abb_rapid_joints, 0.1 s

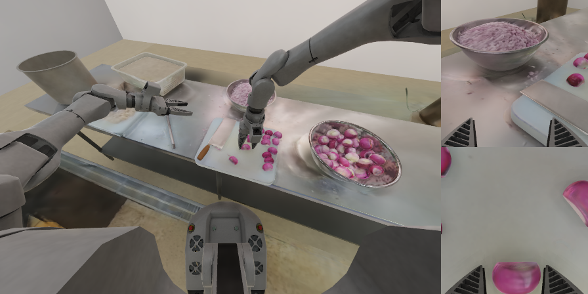R joints 60 -22 -142 -93 -4 26 41, 468 -107 48, 0 0 -100, -2 100 0, 57. L joints 12 57 43 -68 -42 3 -62, 637 204 158, 38 -80 -47, -91 -42 0, 75. Base. Head 0 54. Camera 50 26 626, 58 0 -81, 0 -100 -1
T_ROB_R: MoveAbsJ [60.4,-21.8,-141.5,-93.5,-4.4,26.4,41.4], vmax, fine, tool0;
T_ROB_R: g_MoveTo 57.4;
T_ROB_L: MoveAbsJ [11.8,57.4,43.3,-67.9,-41.7,3.4,-62.1], vmax, fine, tool0;
T_ROB_L: g_MoveTo 74.7;
Set_base [0.0,0.0,0.0];
Set_head [0.0,54.1];

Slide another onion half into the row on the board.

T_ROB_R: MoveAbsJ [60.4,-21.6,-141.5,-93.2,-4.4,26.4,41.5], vmax, fine, tool0;
T_ROB_R: g_MoveTo 47.8;
T_ROB_L: g_MoveTo 74.8;
Set_base [-0.3,-0.2,0.0];
Set_head [0.0,54.0];
